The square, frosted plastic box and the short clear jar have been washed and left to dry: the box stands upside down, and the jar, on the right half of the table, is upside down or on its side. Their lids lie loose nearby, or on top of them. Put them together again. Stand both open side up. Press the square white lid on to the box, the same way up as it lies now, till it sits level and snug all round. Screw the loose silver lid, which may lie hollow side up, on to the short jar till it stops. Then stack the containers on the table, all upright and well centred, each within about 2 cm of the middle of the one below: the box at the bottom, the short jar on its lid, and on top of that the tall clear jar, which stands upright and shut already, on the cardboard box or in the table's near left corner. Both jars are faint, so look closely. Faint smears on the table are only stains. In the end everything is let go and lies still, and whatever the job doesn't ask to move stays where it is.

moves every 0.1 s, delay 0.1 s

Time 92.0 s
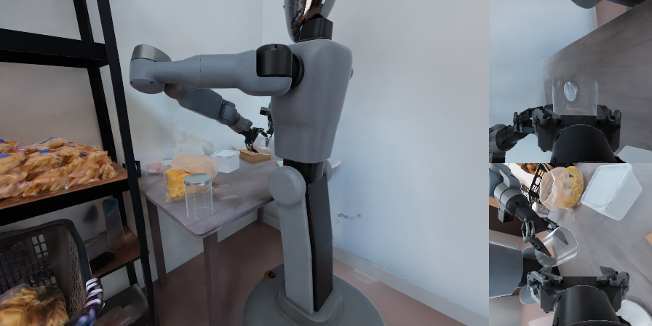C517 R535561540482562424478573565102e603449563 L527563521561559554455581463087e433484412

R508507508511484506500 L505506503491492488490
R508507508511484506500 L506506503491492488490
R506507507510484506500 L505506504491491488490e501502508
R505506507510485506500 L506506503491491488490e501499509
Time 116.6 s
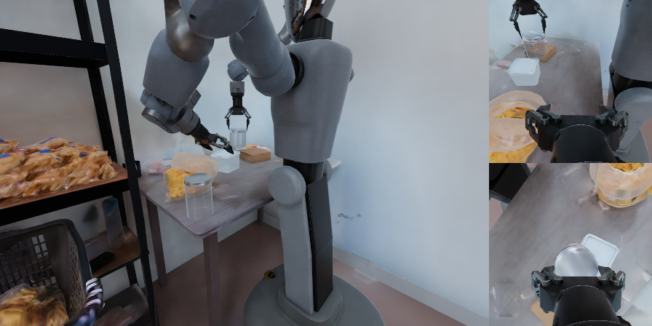C517 R491544535503600500401503511094e567421541 L481550443544563564583499444103e494467326

R474500500499497500490 L481500473497498502500e450338610
R469499501499496500490 L476501468496497502500e452339607
R477499500500497501490 L483501479498498502500e447344604
R480502501500498501490e489515507 L482502478498498502500e446347602
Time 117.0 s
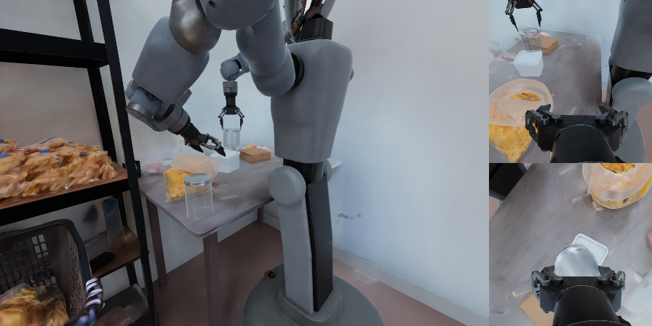C517 R483544536503600500400503507094e561426543 L475549433541566563584499446103e499465325

R479505500500497501490e487520510 L481502473497498502500e447350598
R476507499498497501490 L475504468496497503500e448352595
R482504498 L483503478497498502500e446357592
R489507498 L484506478497498502500e443362588
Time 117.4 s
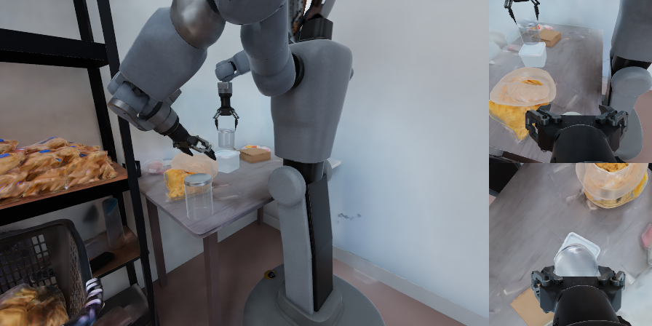C517 R476546538503600500400503505094e557432546 L468550423537570561585499448103e502463324

R495512497e495514508 L482510474497498502500e442367584
R497516496e496517510 L479513470497497502500e442372580
R498512494 L485510478498498501500e442376577
R497505494 L488510482498498501500e442381574
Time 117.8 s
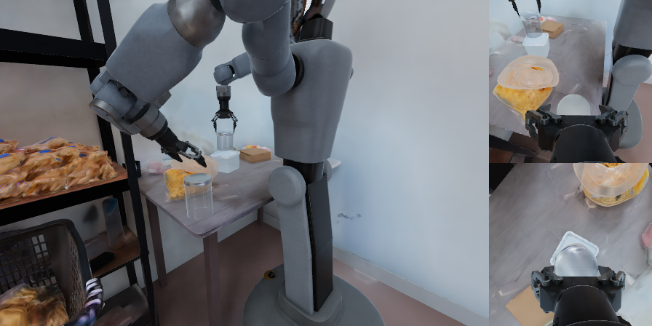C517 R474550538503600500400503505094e555437548 L461553414534573559587500450103e503463324

R497501495 L489511484e442385570
R497501496e499506503 L490510485498499501500e442389567
R497501496e500507504 L492509488e444392565
R498502495 L494507490499499500500e445395562
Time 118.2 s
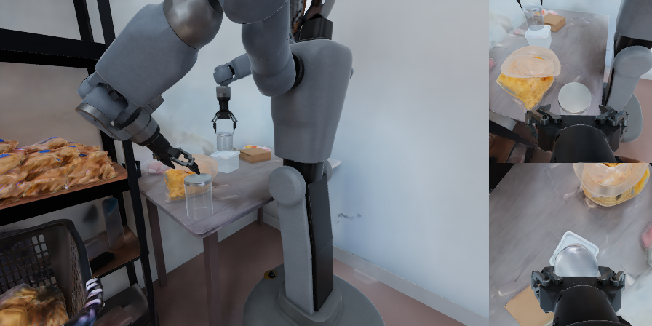C517 R474550538502600500400502504094e555438549 L457557408532575558587501451103e503463324

R498501497 L495506492e447398560
L496505493499499500500e449400557
L497505494e450403555
L497504495e452405553
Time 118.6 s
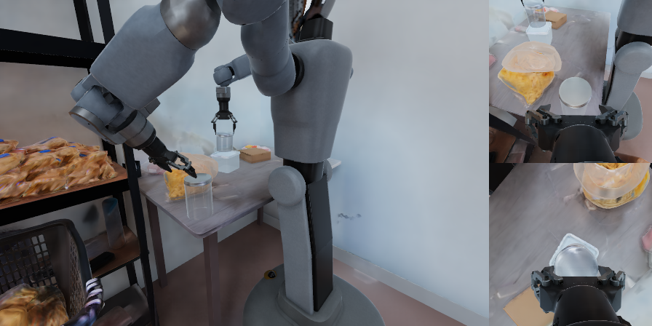C517 R474551537502600499400502504094e555439549 L455559405532575558588500452103e502463324

L497504495499500501500e453407551
Re502507505 L497504495e454409550
Re502507505 L498504495e455411548
L498503496e455411548
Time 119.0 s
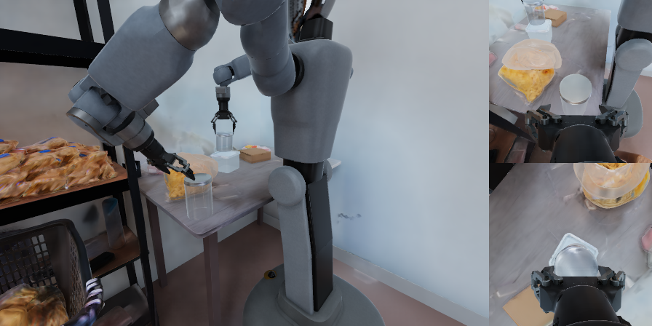C517 R474551537502600500400502503094e555440550 L454560404531576557588501452103e502464324

L499502498e455411548
Le455411548
Le456411548
R501501501501500499490
R502503501501500498490
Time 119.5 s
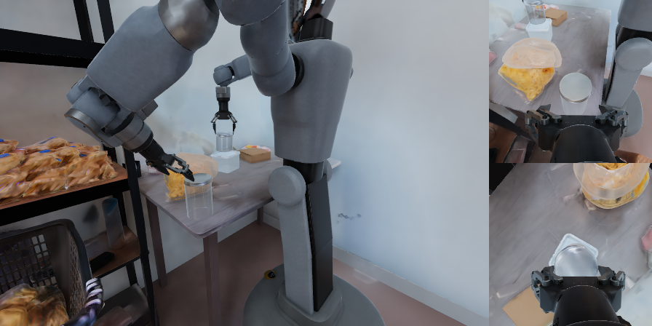C517 R474551537502600500400502504094e555440550 L454560403531576557588501452103e502464324

R502505501502499498490
R502506501502499497490
R502506500
R501505500
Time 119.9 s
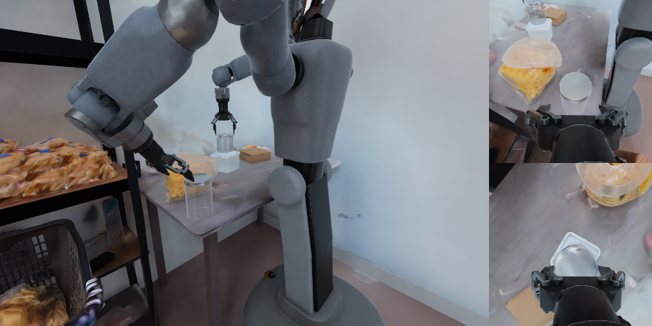C517 R474552537505600502400505503094e554441549 L454560403531576557588501452103e502463324

R501505500e501507505
R500506500e501508505
R501506498
R500505500
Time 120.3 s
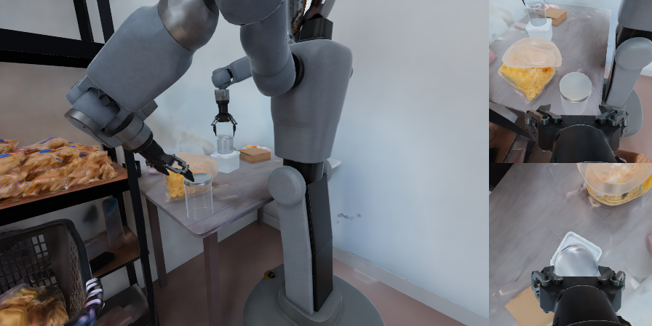C517 R474554537506600502400506503094e553443550 L454560403531576557588501452103e502463324

R500505500
R500500500
R500500500
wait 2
R500501500500500500514 L507507511
R500501500500500500510 L515515521
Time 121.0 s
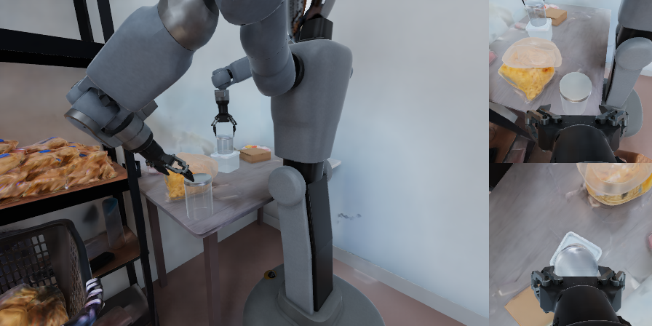C517 R474554537506600502400506503094e553443550 L454561404530576557588501452103e502464324

R500501500500500500508 L521517526e502520496
L519521524e501526495
L514523526
L510517518
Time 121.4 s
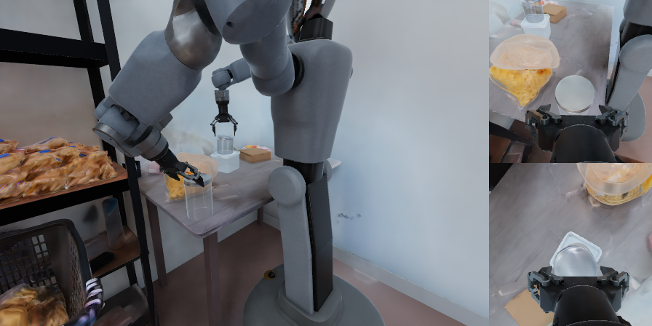C517 R474554537506600502400506503102e553443550 L460570412530576557588501452103e501470323

L507511512e501519498
L504511510e504524497
R500489500 L503505509501499500467
R500479500 L501500504500499500467
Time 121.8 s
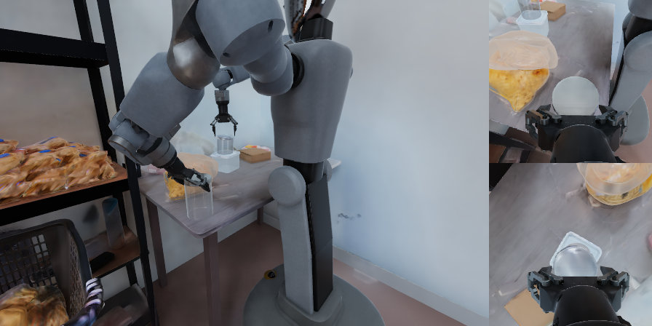C517 R474554537506600502400506503102e554443551 L463575417531576557588500452100e500476323

R508471504497504502500 L500499502500500500475e507513498
R516470509494509504500e536493514 L500499501500500500483e508515498
R514482508496507502500e526496510 L499499502501500500483
R517490506495507503500 L499499501500500500483
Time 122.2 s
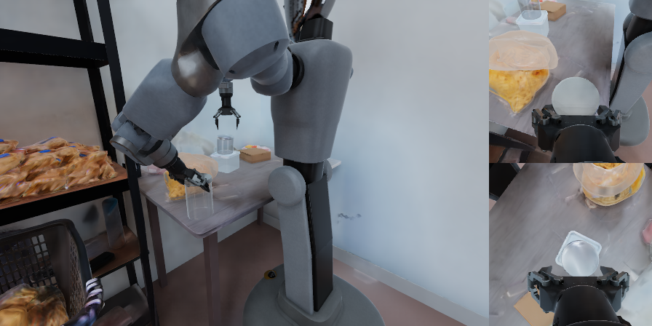C517 R478544540503600497401503511102e562440554 L463575418531576557588500452088e501480322

R526492509491511504500
R520493510494509503500
R520494509494509503500 Le505508499
R526492508492511504500 Le505507499
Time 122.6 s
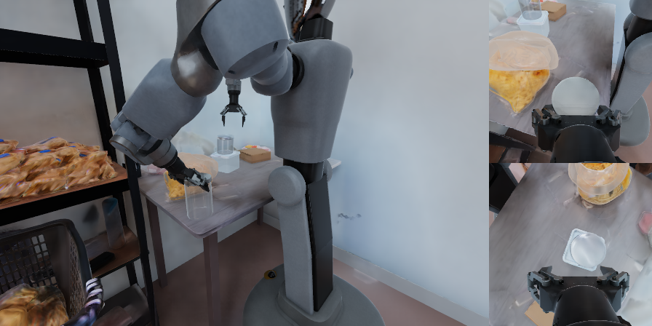C517 R486542544498599487403501523102e576441558 L463575418531576557588500452088e501480322

R520493511494509503500
R519494507494509503500
R526492509491512505500
R520493510494509504500
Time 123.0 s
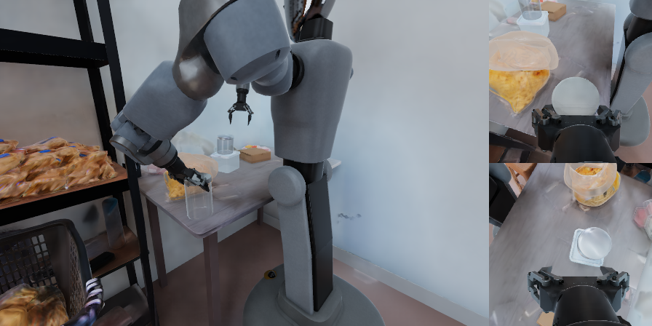C517 R495539548490597478407499537102e590444562 L463575418531576557588500452088e502482322

R519494508494508503500
R524491509492511504500
R519494510494510503500
R517495506495508502500
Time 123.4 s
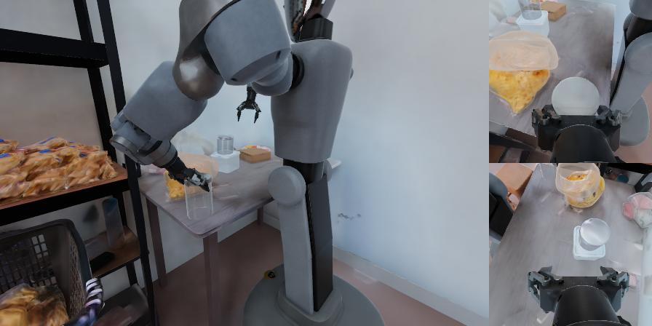C517 R503537553481594471414498551102e607449563 L463575418531576557588500452088e502482322

R519493505494508503500
R520493510493509504500
R512496504496505502500
R509496503497504501500
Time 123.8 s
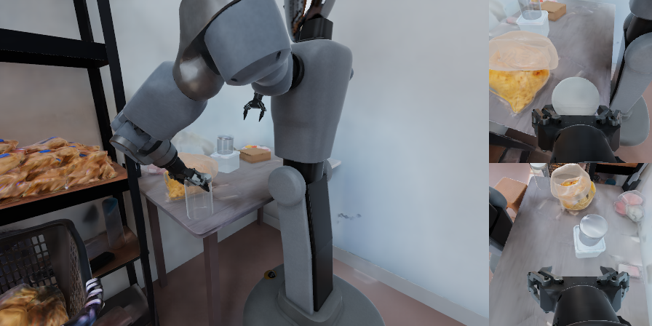C517 R510535556474590466420499560102e618453562 L463575418531576557588500452088e502482322

R509496502497504501500
R510496504497505502500
R508497502497503502500
R507497501498502501500
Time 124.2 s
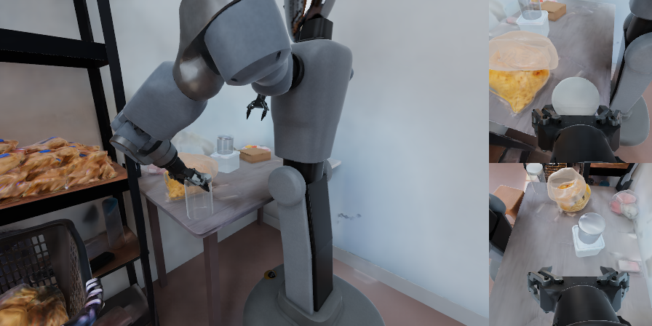C517 R514534558470588465424500565102e624456561 L463575418531576557588500452088e502482322

R505498501498502501500
R505497501498502501500
R505498501498502501500
R504497501499502501500
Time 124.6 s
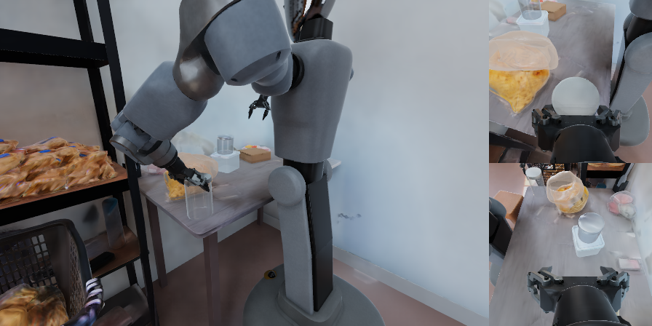C517 R516533559467587463426501567102e627458560 L463575418531576557588500452088e502482322

R504498501499502500500
R502498500
hold
hold
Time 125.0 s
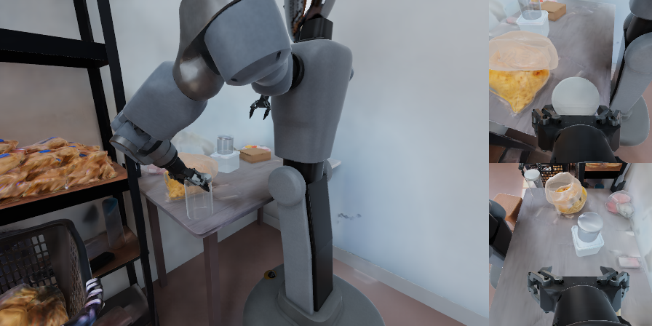C517 R517533559466587463428501569102e629459559 L463575418531576557588500452088e502482322

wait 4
L501484501
L502468501
L507454509501502501490
L514448515501503501490
L518445520501504501490
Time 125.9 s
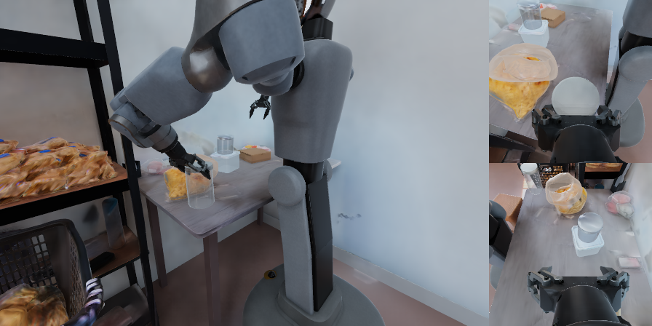C517 R517532559466587463428501569102e629458559 L465562419532576556587499451088e506482321

L519446520501505501490e503492500
L516449526500505501490e489491502
L513453529499505501490
L506460540500506501490
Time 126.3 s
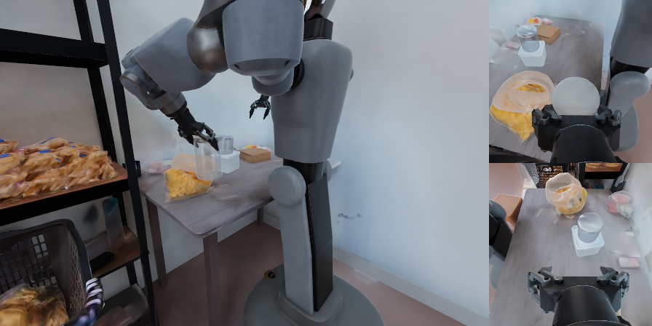C517 R517532559466587463428501569102e629458559 L473538430535576554584499446088e502481322

L498466547501505501490
L494477544501504501490
L490485537501503501490
L490489535500503500490
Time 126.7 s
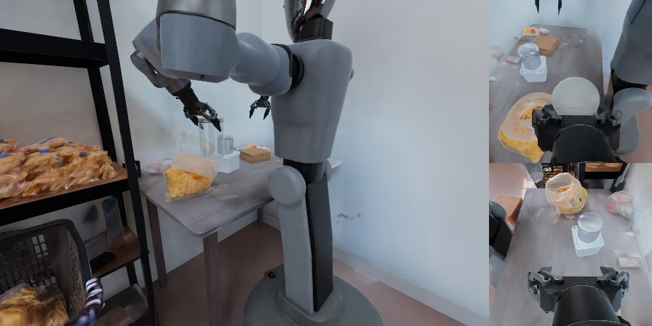C517 R517532559466587463428501569102e629458559 L472529445538576552581500441088e486482327

L492491524
L492491524501501500490
L491490530501502500490
L491489536
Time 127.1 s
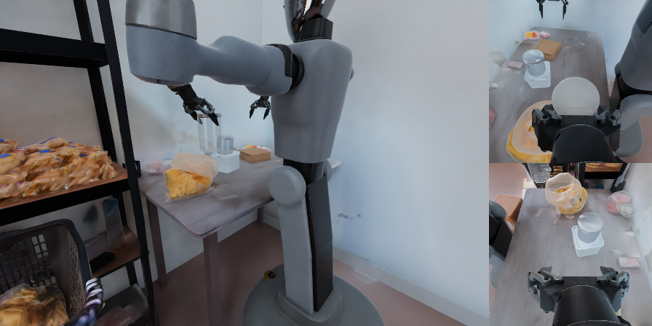C517 R517532559466587463428501569102e629458559 L469525456540576551579500439088e472482335

L492492525
L493493526501502500490
L493492532
L493491537500502501490
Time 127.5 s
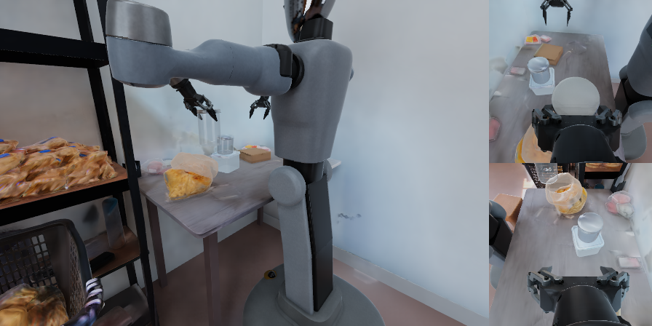C517 R517532559466587463428501569102e629458559 L467522468541576550577500437088e459482345

L494493525
L497494526501502500490
L498495532
L500494538500502500490
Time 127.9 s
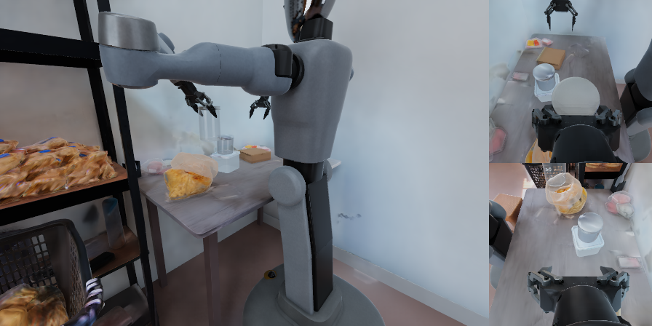C517 R517532559466587463428501569102e629458559 L465520480542576549576500435088e450482356

L499495526
L500497527501502500490e487488524
L501498532e486484529
L504497537500503500490
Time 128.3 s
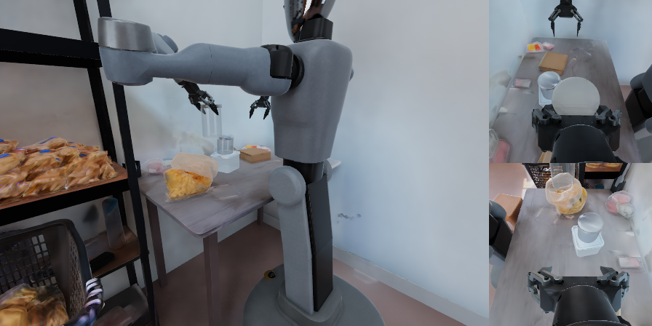C517 R517532559466587463428501569102e629458559 L466519492544576548574500433088e443480368

L502497526
L503499526
L504499532500501500490e492485529
L509500537500503500490e491480536
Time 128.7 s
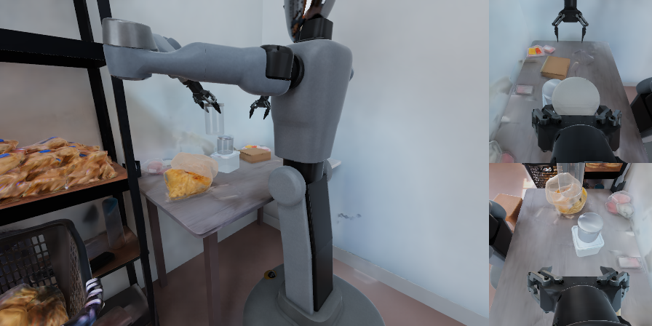C517 R517532559466587463428501569102e629458559 L468518504545576547572500431088e438477380

L502499526
L502498526501501500490
L505499532501502500490
L509500537e497482538
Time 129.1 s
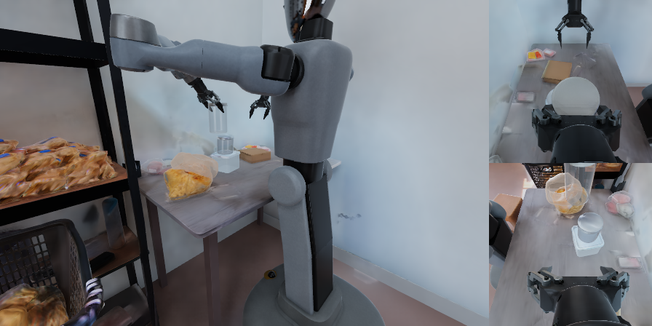C517 R517532559466587463428501569102e629458559 L471518517546576545569501428088e435470393

L504500526e500479526
L501499525500501501490
L503498529
L506499529500502500490
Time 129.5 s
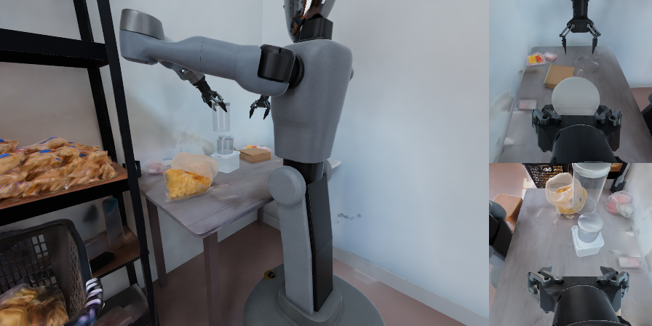C517 R517532559466587463428501569102e629458559 L473518527547576544568501427088e435465403

L503500524e504485524
L502500519e505482519
L499504511500501501490
L499506507
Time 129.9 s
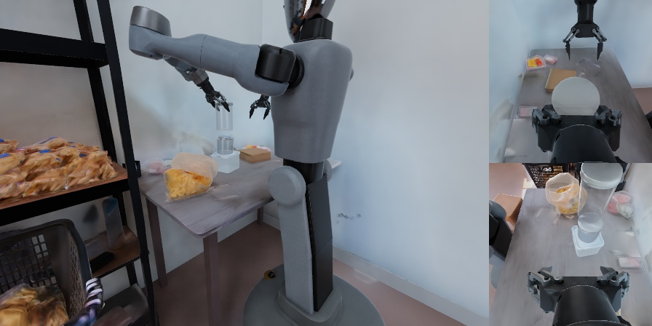C517 R517532559466587463428501569102e629458559 L475518535548576543567500426088e436461413

L499509504
L500509504e502492503
L500508504e503489503
L500505503
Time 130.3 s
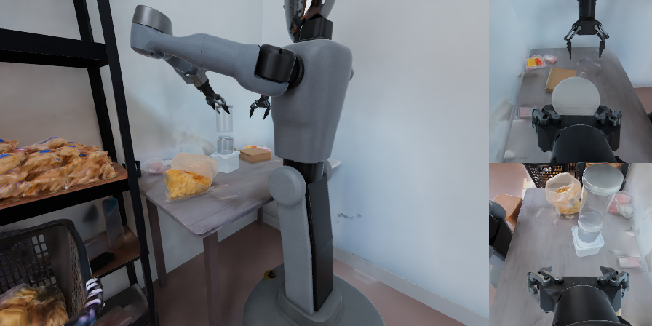C517 R517532559466587463428501569102e629458559 L475522537548576543566500425088e436460415

L500504504
L501505504
L501504503e503492503
L500503501e503492502
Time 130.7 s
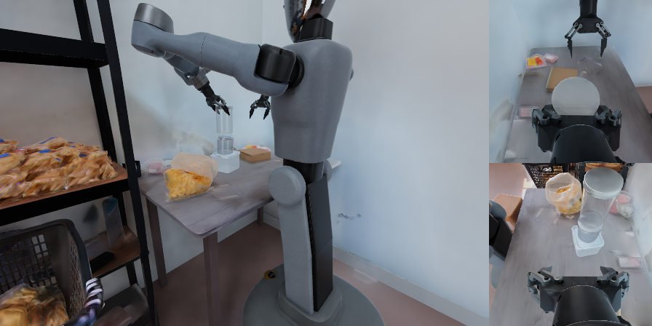C517 R517532559466587463428501569102e629458559 L475523538548576543566500425088e437458416

hold
L500499502
L500499502
L500499502
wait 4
L500502500
L500503500
L501505500
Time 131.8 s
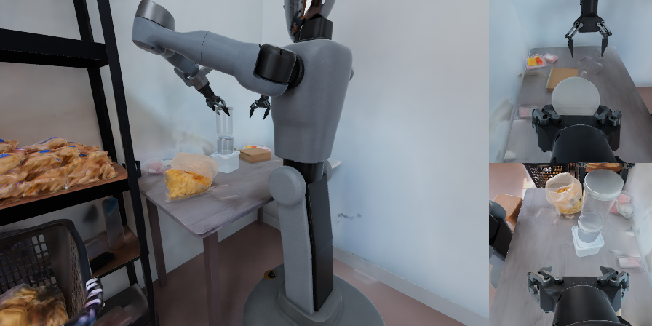C517 R517532559466587463428501569102e629458559 L475524538548576543566501425088e437457416

L501506499
L501507498e502493501
L501506499e503492501
L500505499
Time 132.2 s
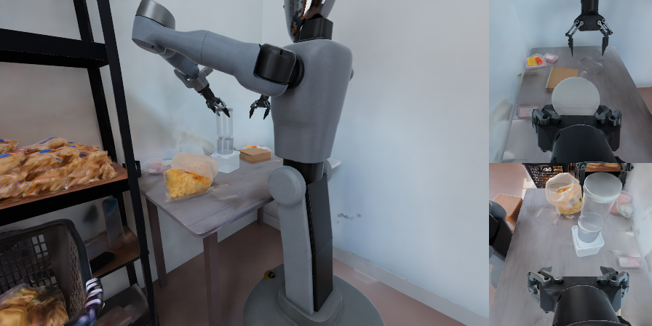C517 R517532559466587463428501569102e629458559 L475526538548576543567500425088e438456416

L500504500
L500505499
L501506499
L501507499e502495501
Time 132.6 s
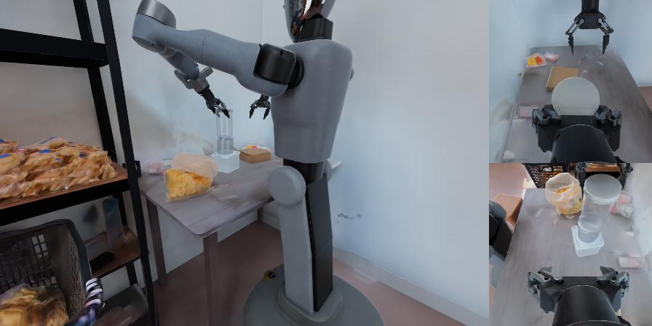C517 R517532559466587463428501569102e629458559 L475527538548576543566501425088e438455417

L501507498e502495501
L500500500500500500490
L500500500
hold
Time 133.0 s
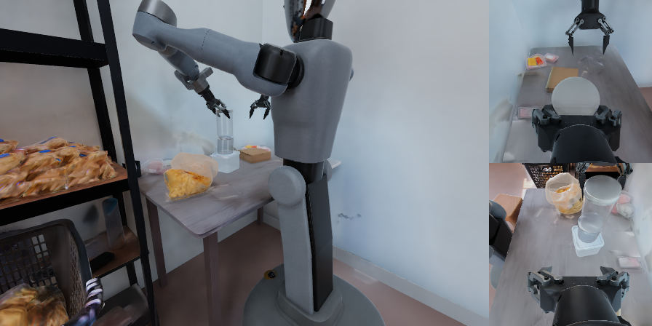C517 R517532559466587463428501569102e629458559 L475527539548576544566501425088e438454417

hold
L500501499500500500517
L500501499500500500517
L500501499500500500514
L500501499500500500505
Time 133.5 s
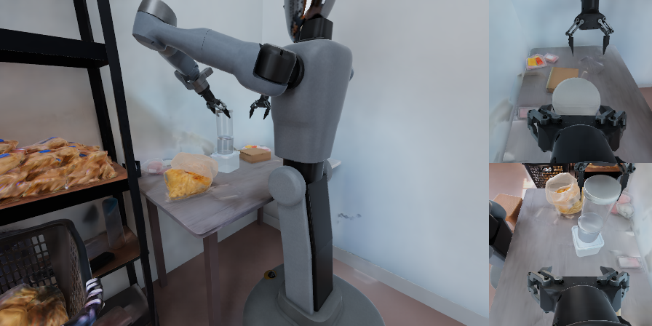C517 R517532559466587463428501569102e629458559 L475527539548576544566501425101e438454417

hold
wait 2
L493489494
L485478488
L480470486
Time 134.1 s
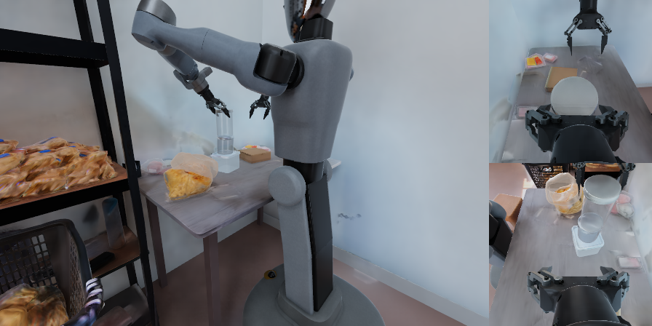C517 R517532559466587463428501569102e629458559 L473524536549576543566500425103e438453414

L480470486
L477471482
L473471479
L476477482
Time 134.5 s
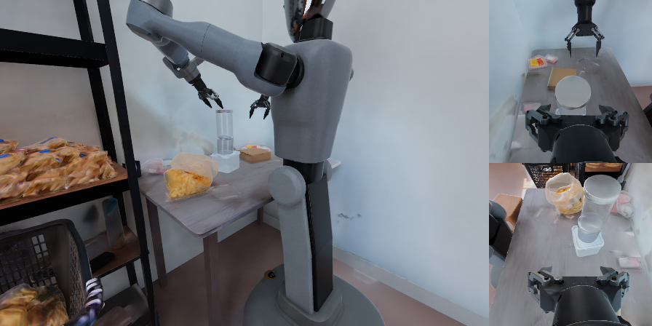C517 R517532559466587463428501569102e629458559 L466514529549576543566501425103e439450408

L483485488e504491490
L489491491e504491494
L491492493
L493493495
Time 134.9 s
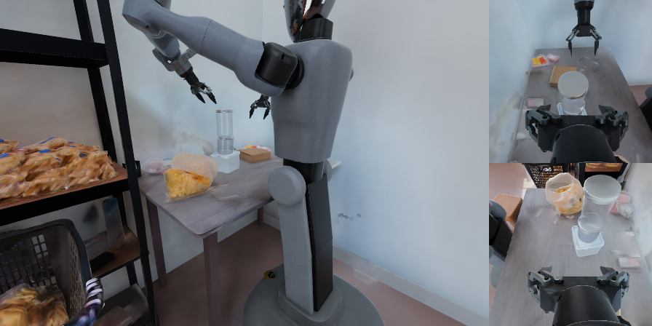C517 R517532559466587463428501569102e629458559 L459508524548576544566501425103e441447403

L494494495
L495495496
L495495497
L495496497
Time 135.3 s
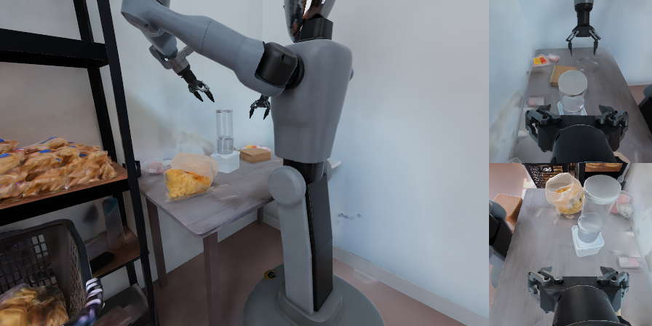C517 R517532559466587463428501569102e629458559 L458507522549576544566501425103e441447402

L495495496
L496496497
L497497499e503494500
L498498500e503494501
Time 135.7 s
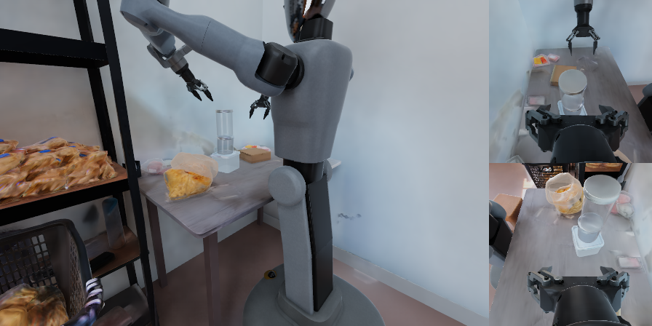C517 R517532559466587463428501569102e629458559 L456506521549576544566501425103e441446401

L499498500
L500498501
L500498501
L500498501
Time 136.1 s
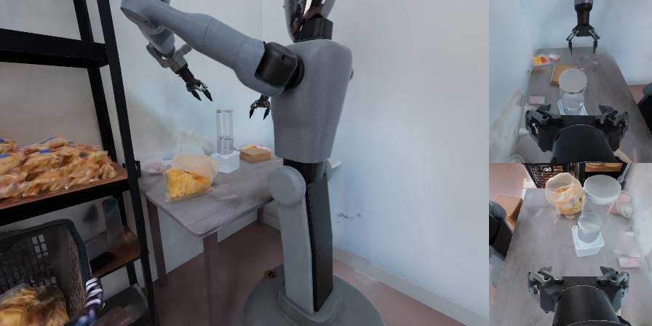C517 R517532559466587463428501569102e629458559 L456506521548576544566501425103e441445401

hold
hold
hold
hold
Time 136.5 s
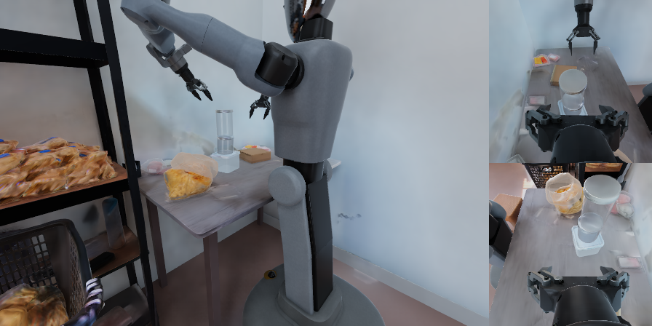C517 R517532559466587463428501569102e629458559 L456506521548576544566501425103e442445401

hold
hold
hold
hold
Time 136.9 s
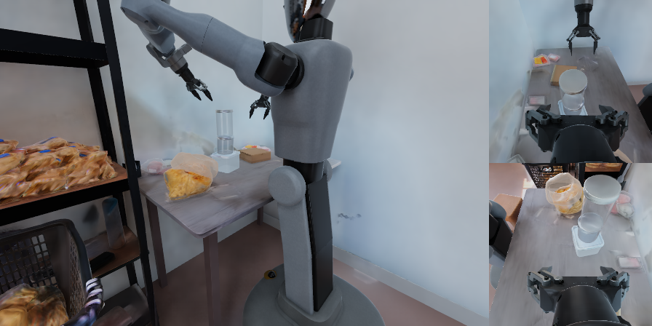C517 R517532559466587463428501569102e629458559 L456506521548576544566501425103e442445401

hold
hold
hold
hold
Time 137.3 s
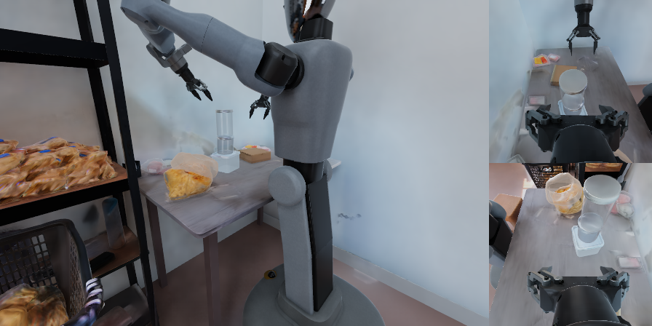C517 R517532559466587463428501569102e629458559 L456506521548576544566501425103e442445401

done
